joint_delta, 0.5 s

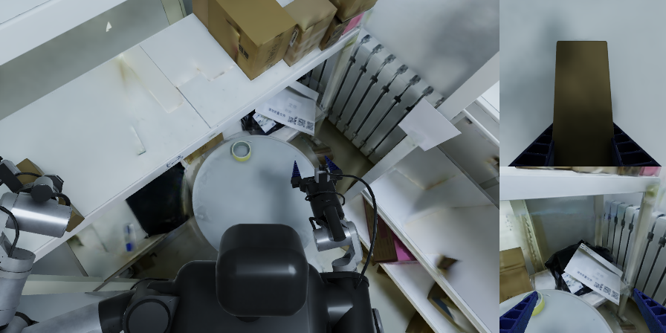R joints 10 -20 6 -136 -10 39 -82, 441 -209 387, 96 17 -24, 17 -98 1, 103. L joints 66 85 96 -124 78 89 30, 288 561 594, 44 53 -73, 71 -70 -7, 49. Camera 48 -12 1430, 34 1 -94, 0 -100 -1

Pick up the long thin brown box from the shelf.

L484518567528535570524459
